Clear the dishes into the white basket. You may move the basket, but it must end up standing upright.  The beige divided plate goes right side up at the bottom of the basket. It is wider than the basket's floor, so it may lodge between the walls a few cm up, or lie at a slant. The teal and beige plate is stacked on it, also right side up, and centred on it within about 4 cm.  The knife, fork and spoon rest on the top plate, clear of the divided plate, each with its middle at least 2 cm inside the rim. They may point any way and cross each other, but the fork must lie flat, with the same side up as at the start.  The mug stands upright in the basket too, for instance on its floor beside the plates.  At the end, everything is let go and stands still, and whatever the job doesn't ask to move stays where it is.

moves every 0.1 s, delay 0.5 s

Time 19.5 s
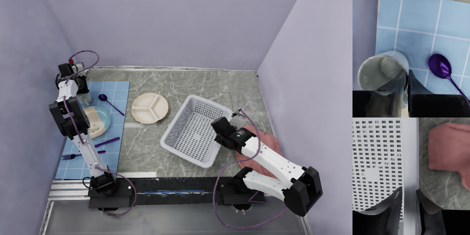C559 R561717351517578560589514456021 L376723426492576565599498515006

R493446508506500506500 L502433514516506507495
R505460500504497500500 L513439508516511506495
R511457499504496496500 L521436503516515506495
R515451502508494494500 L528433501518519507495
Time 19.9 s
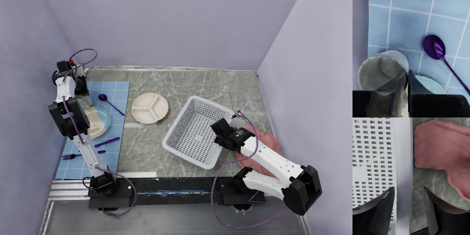C559 R565717348524580555590503457045 L380720418497584553599494516006

R519450504510492492500 L533433502519522507495
R522455503510491490500 L537439503519523507495
R523456503510490489500 L540444503518524506495
R522455504511489489500 L540449503518525506495
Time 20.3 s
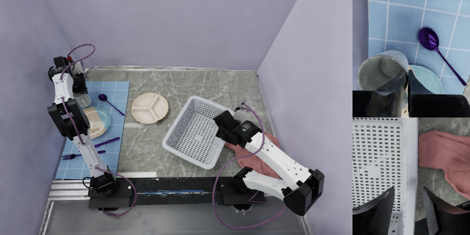C559 R565703349522578558591505458045 L382713415500586552599492513006

R520455505511488490500 L539451502518524505495
R520454506512487490500 L539452501518525505495
R519453506513487490500 L540453500518525504495
R517453508514486491500 L539454500518524504495
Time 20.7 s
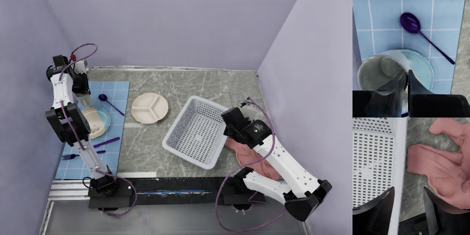C559 R572692349526573564594497465045 L392704407509584553600491498006

R514451510515485492500 L541457499518525504495
R512449512517483494500 L542459498517525503495
R507448514517481495500 L541461499517524503495
R497458516515482499500 L542463498517524502495
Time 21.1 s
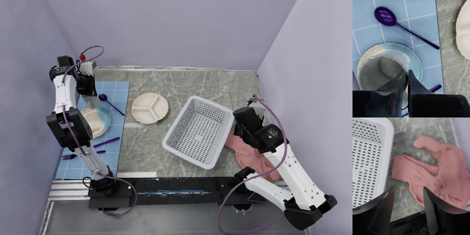C559 R581683347529565570595484475045 L404699401520584551597489479006

R487465518514484502500 L543465496517525501495
R481471519513486504500 L542467496517524501495
R481473518514489506500 L544467496517524500495
R483473517514492507500 L545468496517524500495
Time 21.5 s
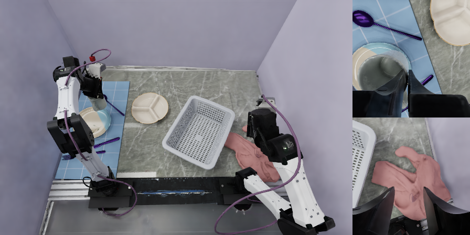C559 R591674345533557575594472480045 L416694393531583547591488461006

R484473517514493507500 L544469497517524499495
R486475515513495507500 L544471496516524498495
R489480513511496506500 L545473494516524498495
R493487509508498504500 L544474495516523498495
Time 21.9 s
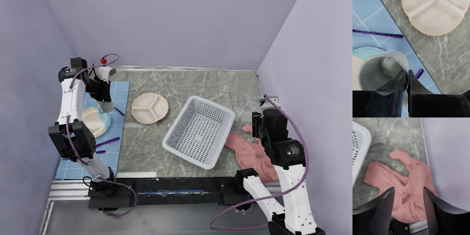C559 R593671345530556578594467488045 L427691386540582541582488444006

R496493506505499503500 L546474493516524497495
R499496503503501502500 L547474493516524496495
L545475494515523495495
L547477493515523495495
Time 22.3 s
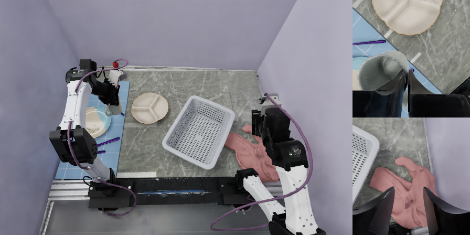C559 R591667347523551583595471491045 L439688379548581533570487429006

R502502499 L548478492514523494495
R502502499 L547478493514522494495
R502502499 L548478492514523493495
R502502499 L549479491514523493495
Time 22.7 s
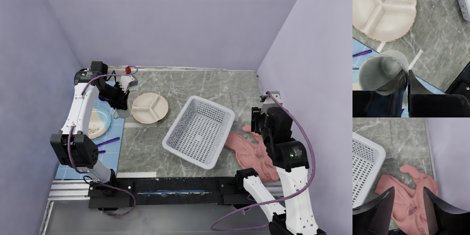C559 R589664349520547586596474492045 L450687372554581523555488417006

R502502499 L548479492514522492495
R502502499 L550480490513522492495
R502502499 L551480489513522491495
R501502499 L549481490512522491495
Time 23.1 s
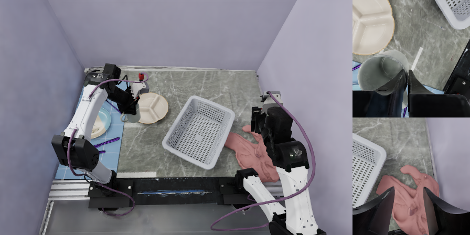C559 R589664349520547586597475491045 L461686364558581512538487408005

R501502499 L551482490512522490495
R501502499 L552483490511522489495
R501502499 L551483494511521489495
R501502499 L554484493510521488495
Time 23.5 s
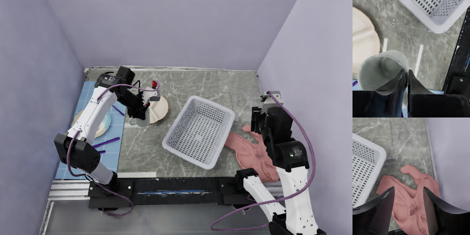C559 R589664349520547586597476491045 L472686357559580501519487403005

R500502499 L557486494509522488495
R500502499 L555485497510520488495
R500502499 L557484495509521487495
R500502499 L558484493509521486495
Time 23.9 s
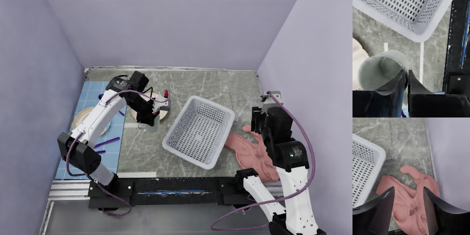C559 R589664349521546586596475490045 L482686349559580490500487401005

R500502499 L554483495509519486495
R500502499 L556485492508520486495
R500502499 L558486490507521486495
R499502499 L554486493507518486495
